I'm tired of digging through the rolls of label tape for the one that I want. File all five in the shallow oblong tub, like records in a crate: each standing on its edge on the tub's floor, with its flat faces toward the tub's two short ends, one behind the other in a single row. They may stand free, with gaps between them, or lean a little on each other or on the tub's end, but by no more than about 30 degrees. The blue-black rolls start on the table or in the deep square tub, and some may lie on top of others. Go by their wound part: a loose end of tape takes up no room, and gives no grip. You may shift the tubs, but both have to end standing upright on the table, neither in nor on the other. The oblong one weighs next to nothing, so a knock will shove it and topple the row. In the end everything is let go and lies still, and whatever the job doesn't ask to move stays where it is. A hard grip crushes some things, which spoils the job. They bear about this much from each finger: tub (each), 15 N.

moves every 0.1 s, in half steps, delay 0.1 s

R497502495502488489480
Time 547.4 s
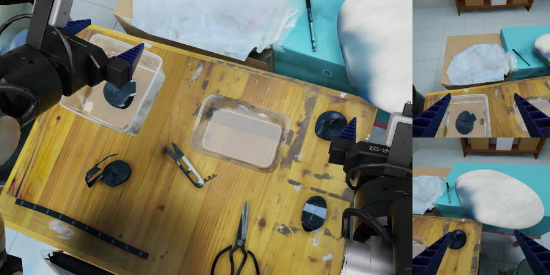C572 R541681300516556581598502479104e513647180 L438656336539559571588500452103e391650239

R492502492503476479480
R485508479508454461490e590462427
R475510471513436450500e631434415
R474522459514432452500
R470520459515432458500
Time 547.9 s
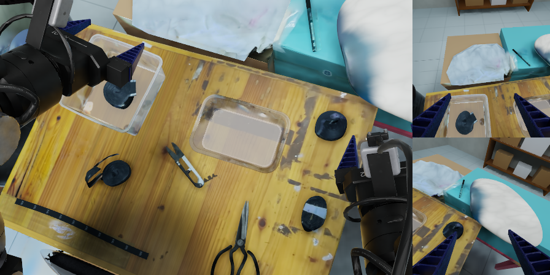C572 R537681297498544590594472516084e531638171 L438656336539559571588500452103e391650239

R476522458513436466500
R473518461513438475500
R479518462508446482500
R477520460506450488500
R475516463501456494500
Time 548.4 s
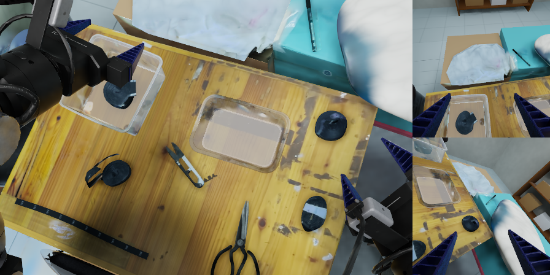C572 R528683287458536583564447556084e565608181 L438656336539559571588500452103e391650239

R478516464496462499500
R478512466489468505500
R482512465483472508500
R480510467477480509500
R478512468469486509500
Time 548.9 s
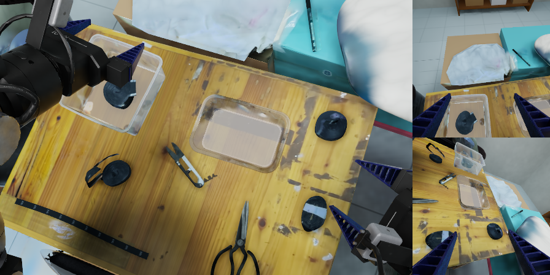C572 R521687277433540562545456577084e569600195 L438656336539559571588500452103e391650239

R474516467459490511500
R474522467453494510500
R477546470457498508500
R480564476460500505500
R493560485476500501500
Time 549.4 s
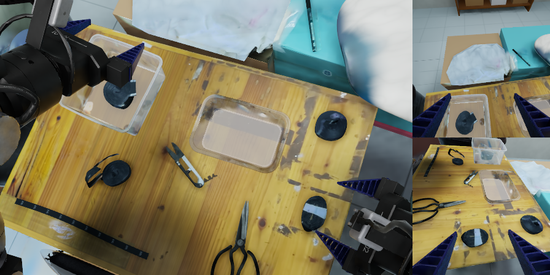C572 R515697268426555538544497590084e569597205 L438656336539559571588500452103e391650239

R500546498491500498500
R502526498
R502508498e498510492
Re500506490
R503500503
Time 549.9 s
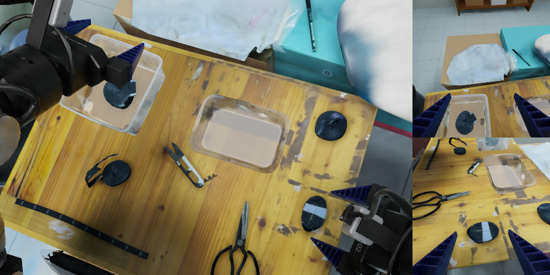C572 R514703267426556536544501590084e566602209 L438656336539559571588500452103e391650239

hold
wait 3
R497512503
R491526506
R483534506
R485536505
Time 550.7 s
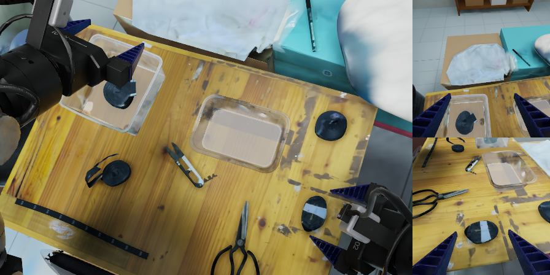C572 R513707268426557536544500590084e565605210 L438656336539559571588500452103e391650239

R490532502
R496526501
R498518500
R498510500
R496504501502498502460
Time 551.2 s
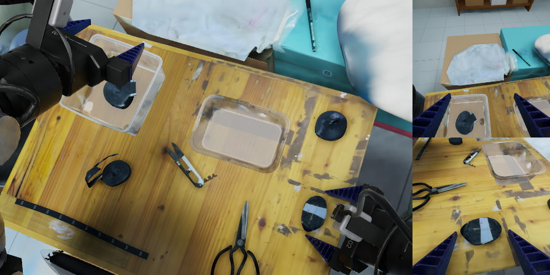C572 R512713269426557536544500590084e562610212 L438656336539559571588500452103e391650239

R496500501502498502460
R496500499500500500460
R498500498500500500460
R496500499500500500460
R498500498500500500460
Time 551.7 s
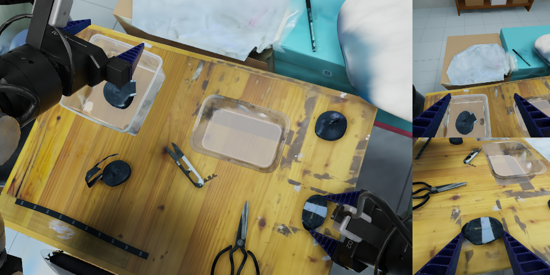C572 R512713269426557536544500590063e563609211 L438656336539559571588500452103e391650239

R496474501
R496450501
R494420510502500508490
R486404511501502512490e524448478
R482426522500508516490e514472480
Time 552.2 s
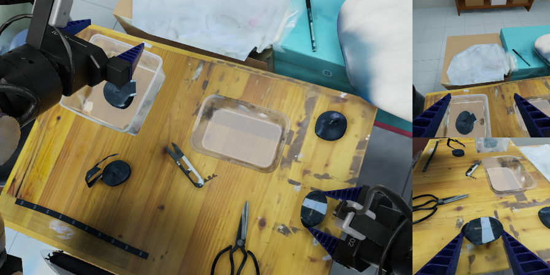C572 R511701269425555537545501590063e566604210 L438656336539559571588500452103e391650239

R478454530500512518490
R479482525494518518490
R477494528491522516490
R477500528487526513490
R477500528482528512490
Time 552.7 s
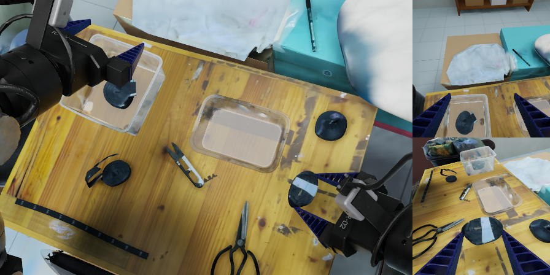C572 R506693278425545548560514579063e567602207 L438656336539559571588500452103e391650239

R475496526478532511490
R477498526472534510490
R477496524468536511490
R479496527465538510490
R477494526459540511490
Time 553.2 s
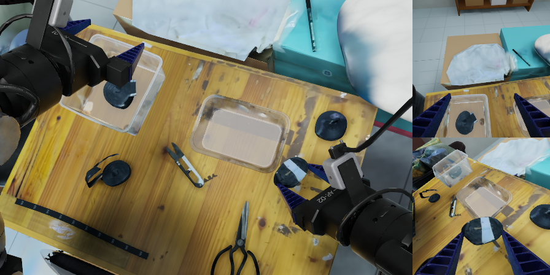C572 R502694285439554558579539547063e566601209 L438656336539559571588500452103e391650239

R476494528456542512490
R473496527452544513490
R475496526448546514490
R475496526446550516490
R477498526443552519490
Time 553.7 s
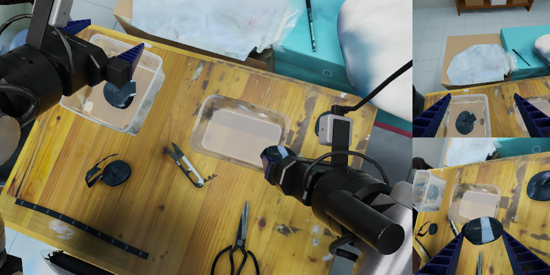C572 R497694291454572552581558491063e564597220 L438656336539559571588500452103e391650239

R479498527440556524490
R489498533439562522490e464486559
R489500531436570527490e469518536
R481496535438572532490
R485500532436578537490
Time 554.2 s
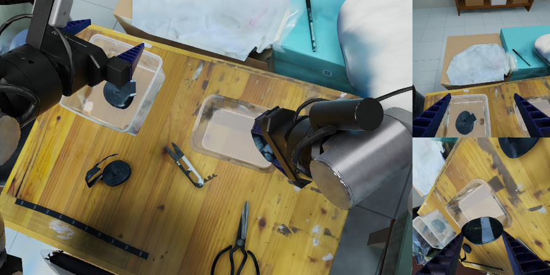C572 R490694298457587526532541415063e555595236 L438656336539559571588500452103e391650239

R485498534437586539490
R492514526448576532490
R493524522461562525490
R498530509477534515490
R501528504493512506490e488534494
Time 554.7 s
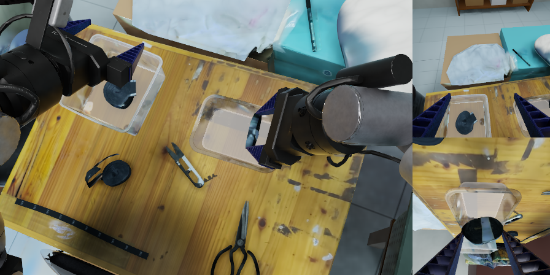C572 R487698303447583518469501405063e549603239 L438656336539559571588500452103e391650239

R500516502
hold
hold
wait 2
R500506500
R500512500
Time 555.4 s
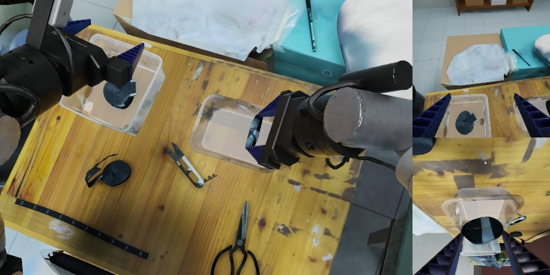C572 R487700304447583519467500406063e548607238 L438656336539559571588500452103e391650239

R500512498
R500512500
R500514500
R500514498
R500512498
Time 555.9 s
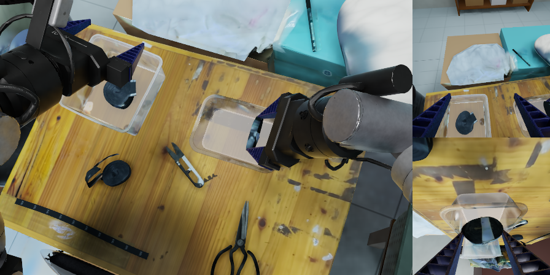C572 R487703304447583519467500406063e546609239 L438656336539559571588500452103e391650239

R498512500
R500512500
R500514498
R500514498
R500512498
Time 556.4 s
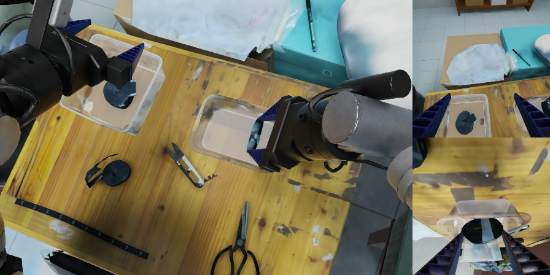C572 R487707303447583519467500406063e545611239 L438656336539559571588500452103e391650239

R500510500
R500508500
R500506500
R500506500
R498506498
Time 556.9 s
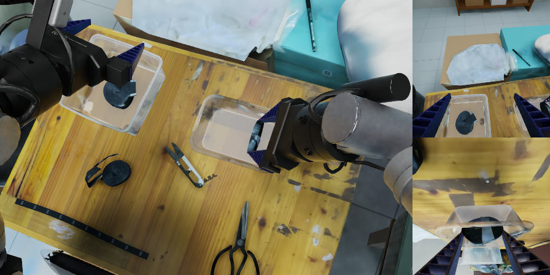C572 R487709304447583519467500406063e544613239 L438656336539559571588500452103e391650239

R500500500
R500500500
hold
hold
R500500500500500500514
R500500500500500500508
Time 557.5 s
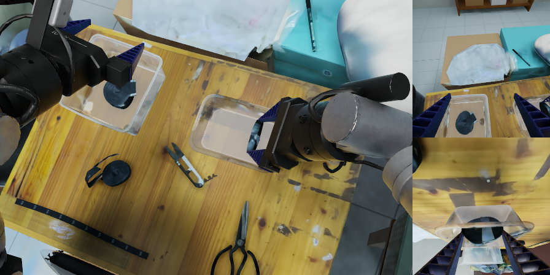C572 R487709304447582519467500406064e543613239 L438656336539559571588500452103e391650239

R500500500500500500505
hold
hold
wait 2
R500476500500500500507
R500454500500500500507
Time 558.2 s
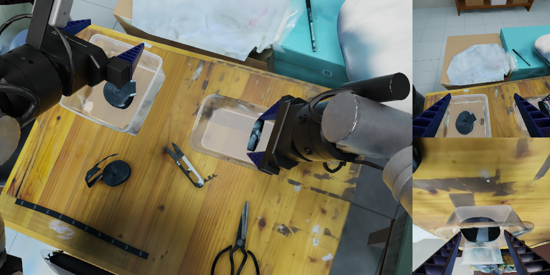C572 R487707304447583519466500406073e545611238 L438656336539559571588500452103e391650239

R507430503512490497500
R512418499521480495500
R520442500539468489500
R527470502552456484500
R532490497551454480500
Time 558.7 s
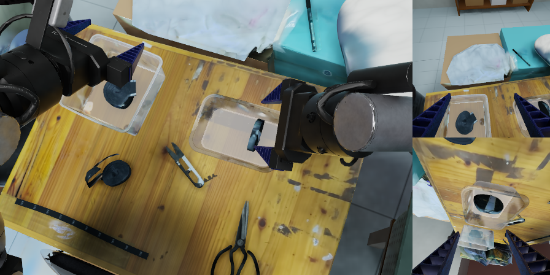C572 R492693305448580529491528405077e554603233 L438656336539559571588500452103e391650239

R535494502552456478500
R533498501554456476500
R535500500553456472500e522518450
R534498498552458468500
R535496500552460468500
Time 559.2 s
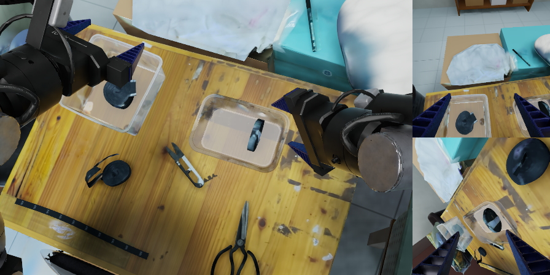C572 R501692306452575545536564432077e560605224 L438656336539559571588500452103e391650239

R535496500549460464500
R535498500549462462500
R533498501550462458500
R534500498548464457500
R534500496545464455500e507512459
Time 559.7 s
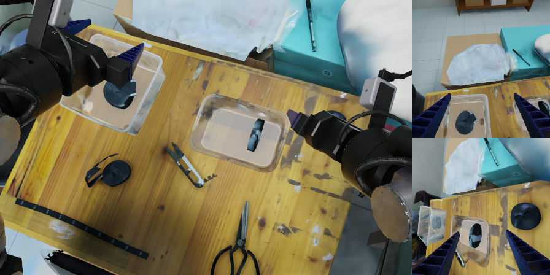C572 R510691307458565563577562486077e563606214 L438656336539559571588500452103e391650239

R536502496544466451500e503528448
R537502500546470451500
R535506500544472451500
R528532498536478457500
R527552500527486465500
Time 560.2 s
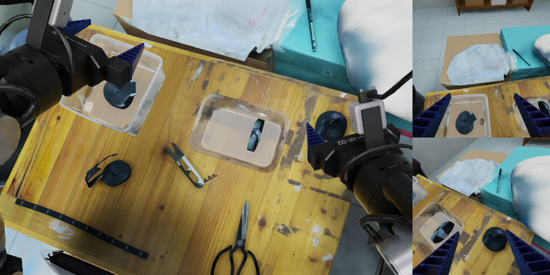C572 R519693307465554576593516532077e562614203 L438656336539559571588500452103e391650239

R518552498514494480500
R512542497505500493500
R506520499
R501510496
hold
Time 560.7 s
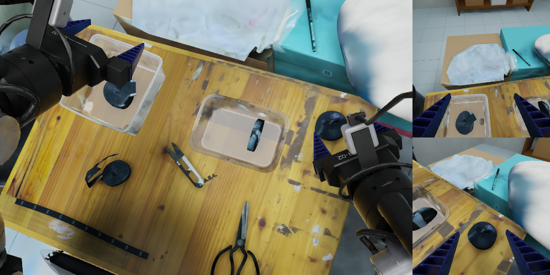C572 R522703307468551580593500537077e557623201 L438656336539559571588500452103e391650239

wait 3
R499512506
R497524513
R495534513
R495538515500498500500
R498534509
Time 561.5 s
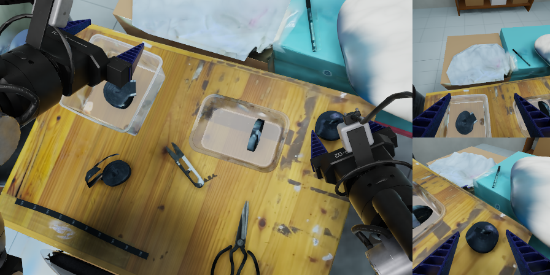C572 R521709310467550580593500538077e555625204 L438656336539559571588500452103e391650239

R502526502
R502518498
R500512500
R500504502500500500460
R500502500500500500460
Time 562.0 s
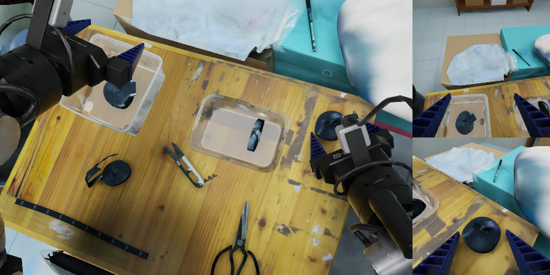C572 R522713310467550580593500538070e552626208 L438656336539559571588500452103e391650239

R500500500500500500460
R498500500500500500460
R498500500500500500460
R498500500500500500460
R498474500498500502490
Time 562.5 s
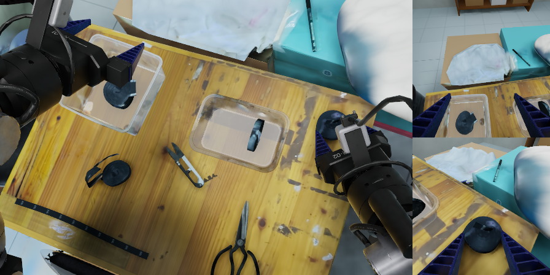C572 R522713310467550580593500538058e553625208 L438656336539559571588500452103e391650239

R498446500497502503490
R490416500484510520490
R476400495472518539490
R466422495460528552490
R457460489450534560490
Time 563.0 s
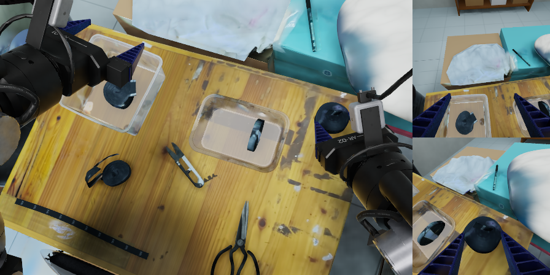C572 R518695309465558573593532519058e561613208 L438656336539559571588500452103e391650239

R460486486443538558490
R469494490442542554490
R469500490441546550490
R468500493441548548490
R466496495440552544490
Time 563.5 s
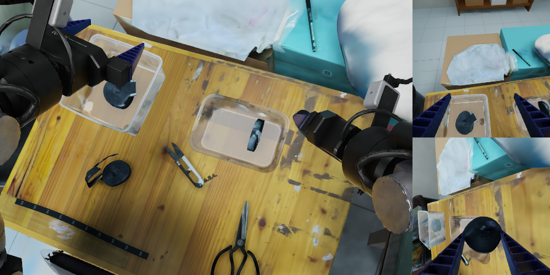C572 R508694305457573553559567455057e562603220 L438656336539559571588500452103e391650239

R468498493437554541490
R467498491438554536490
R469500490437558530490
R467500491436558527490
R467500491435558523490e474500539
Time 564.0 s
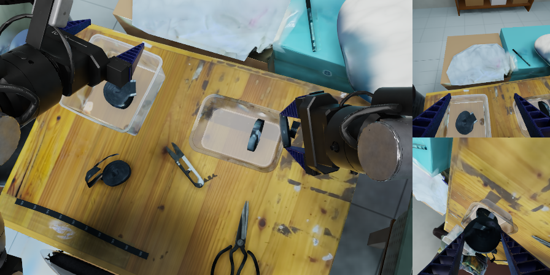C572 R498694302453583530498533406057e557602230 L438656336539559571588500452103e391650239

R476510493448550516490e476508530
R479516499459540511490
R491524496477522505490
R498526500494508499490
R502516500
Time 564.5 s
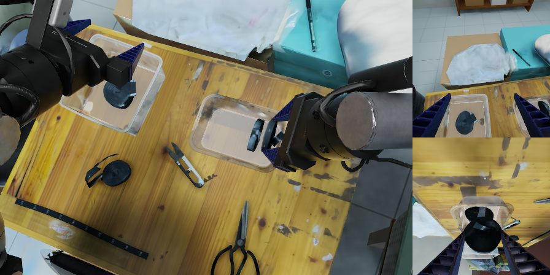C572 R494698301452586518467502405057e552603236 L438656336539559571588500452103e391650239

R500506498
hold
hold
R500506502
R497512503
R496512501
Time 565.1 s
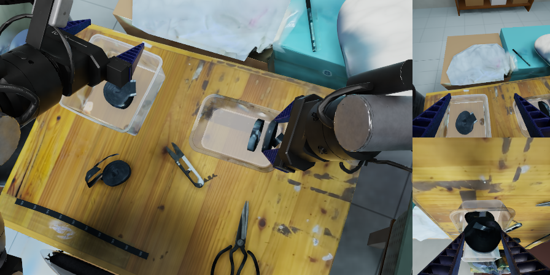C572 R494700301453586518467501406057e551604236 L438656336539559571588500452103e391650239

R496510501498500500490
R497512503
R494510501
R494510501
R495512503500502502490
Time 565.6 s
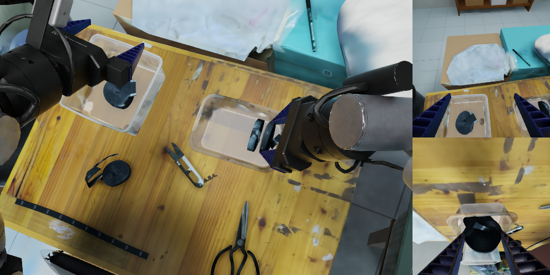C572 R493703301453586517467500406057e549606237 L438656336539559571588500452103e391650239

R497512503
R497510503
R495510503
R494510501
R498510500
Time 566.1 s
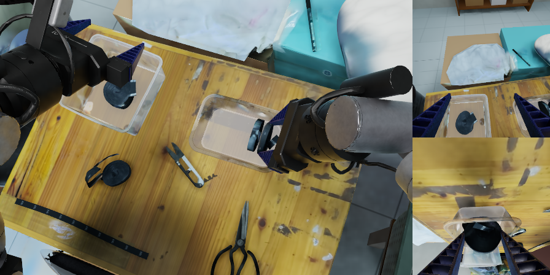C572 R491706302452586517466500406057e547609238 L438656336539559571588500452103e391650239

R498512502
R500510502
R500506500
R500506500
R498506500
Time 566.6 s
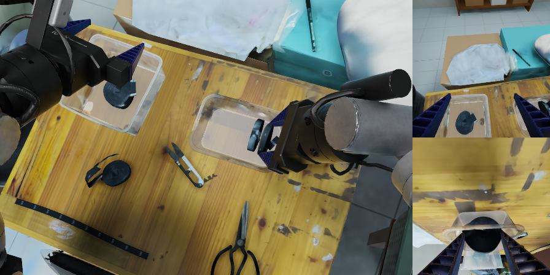C572 R492708302452586517466500406057e546610238 L438656336539559571588500452103e391650239

R498506500
R500506500
R500500500
hold
R500498500
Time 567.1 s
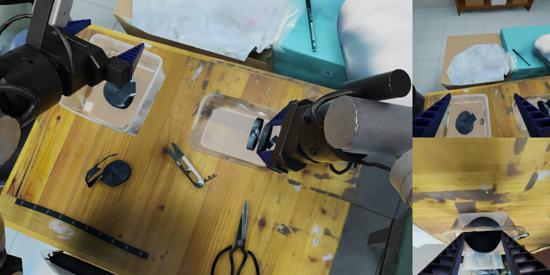C572 R491709302452586518466500406057e546611238 L438656336539559571588500452103e391650239

hold
hold
hold
R500500498500500500514 L498506490499512506471
R500500498500500500508 L494514483499522515471
R502474500500500500505 L480530466491542533484e408470545
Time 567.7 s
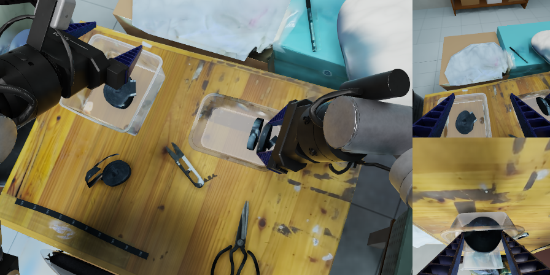C572 R491709302452586517466500406066e547609238 L438657334542561567583504445077e386648243

R502450500 L476542446484560547500e391454573
R514420497 L467544444481560560500
R528402488 L472546441478558564500
R568420475 L477544442478554568500
R596446462 L472546441477550573500e479406626
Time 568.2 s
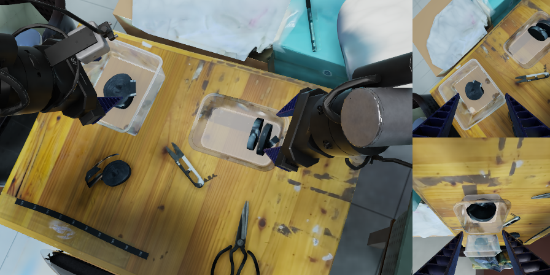C572 R499689300452586517466500406065e556599233 L431669317527591531535521408076e372634264

R615478456e546492430 L474544440482550574500e480368642
R612494459e533506435 L461544445488548576500
R586502471 L467546442493554571500
R558502483 L467544446497556568500
R523500493 L467550444499562560500e604454553
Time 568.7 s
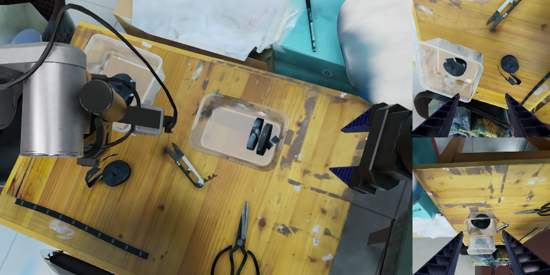C572 R523687290452586517467500406065e564596221 L424682300474595519476513404076e380614289

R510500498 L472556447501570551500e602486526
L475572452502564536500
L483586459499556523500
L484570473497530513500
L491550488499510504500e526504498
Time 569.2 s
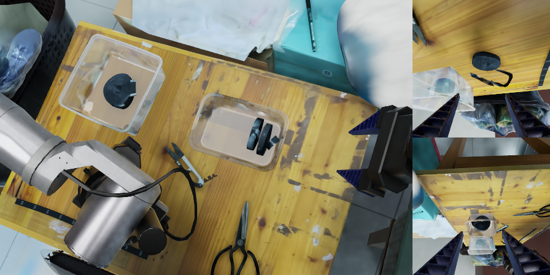C572 R524687290452586517466500406065e564596220 L419700289462585536431500428076e397613293

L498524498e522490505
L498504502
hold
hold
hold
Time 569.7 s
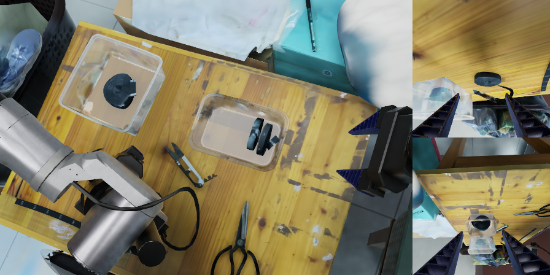C572 R524687290452586517466500406065e565596220 L418703289462585537430500429076e400614293

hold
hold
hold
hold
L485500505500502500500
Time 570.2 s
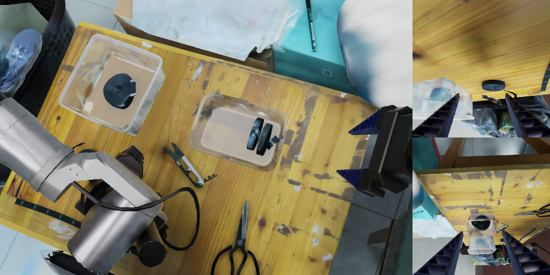C572 R524687290452586517466500406065e565596220 L418703289462585537430500429076e398613293

L470500513500504500500
L438498524498508502500
L419498530498510500500
L430498524500508500500
L454498514
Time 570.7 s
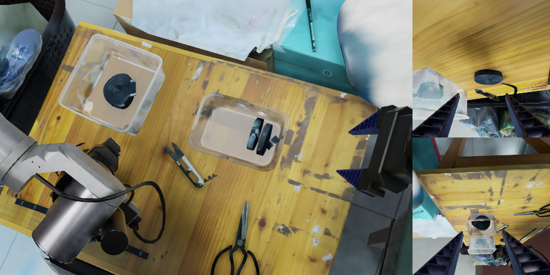C572 R524687290452586517466500406065e565596220 L406703294465585539426500433076e389609294

L479500505e467502491
L490500502e480510492
hold
hold
hold
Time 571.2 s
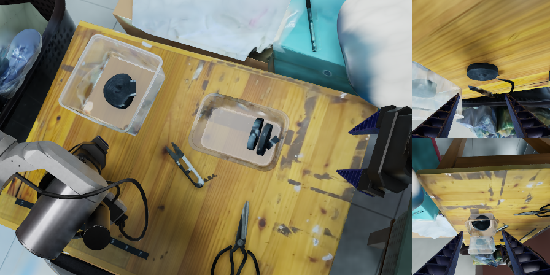C572 R524687290452586517466500406065e565596220 L401703296465585539425500434076e383608293

L498512500
L498524500500502502500
L500534498
L500538498e491536479
L498532498e485536477
L497528497
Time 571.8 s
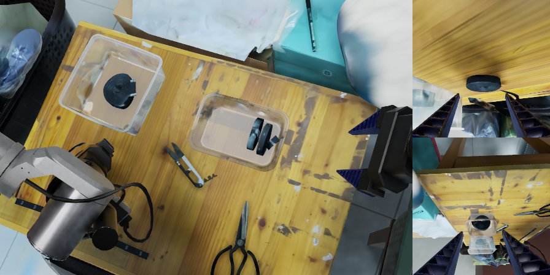C572 R524687290452586517466500406065e565596220 L401710296465585540424500435076e383613291

L502518500
L500510500
L500506498500500500460
L500504498500500500460e492510492
L502502498500500500460e492508494
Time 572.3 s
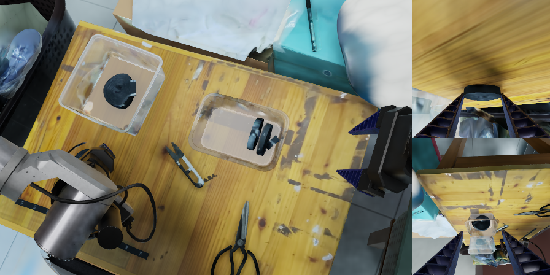C572 R524687290452586517466500406065e565596220 L401713296465585540424500434059e382616289

L500502498500500500460
L500502498498500500460
L500502498498500500460
L502478498500500498490
L502456500499500496490
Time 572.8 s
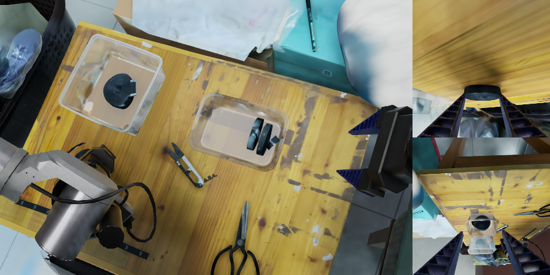C572 R524687290452586517466500406065e565596220 L401712295465585539424500434055e378612288

L524422507498492472490
L545398508496486448490
L572398511491480422490
L590410511485476407490
L587442515484472411490
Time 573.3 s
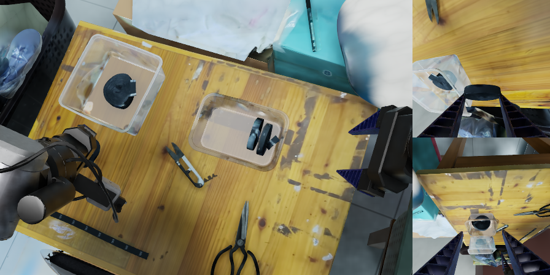C572 R524687290452586517466500406065e565596220 L416689297511595530445531423055e359594286

L585476514482474418490e433464439
L580494517480476431490e463502461
L574500520478476439490
L580500517476482448490
L579502515474486457490
